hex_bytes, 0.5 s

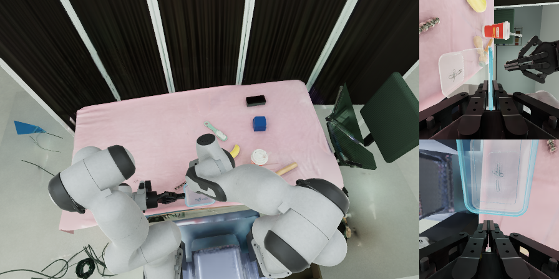R -4 1108 356, 9 97 -23, -15 24 96, 1. L -161 1142 324, 97 17 17, 17 -98 2, 6. Camera 1243, -2 88 48, 100 2 0

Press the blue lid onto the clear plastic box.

94385D96F800800800FEE7FF700823885802808FFF
